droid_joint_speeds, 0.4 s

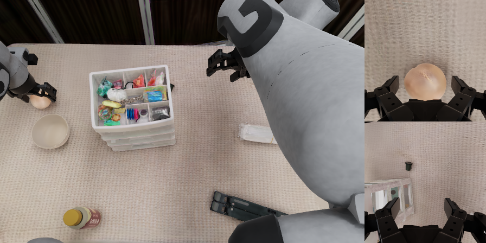R joints 75 17 -72 -127 53 125 -77, 540 -126 205, 6 42 -90, 4 -91 -42, 70. L joints 60 39 -36 -117 38 144 -50, 537 476 28, 0 0 -100, 4 -100 0, 85. Camera 147 -21 841, 36 1 -93, 2 -100 0

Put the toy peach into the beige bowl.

[0.00, 0.00, 0.00, 0.00, 0.00, 0.00, 0.00, 0.18, 0.00, 0.00, 0.00, 0.00, 0.00, 0.00, 0.00, 0.00]
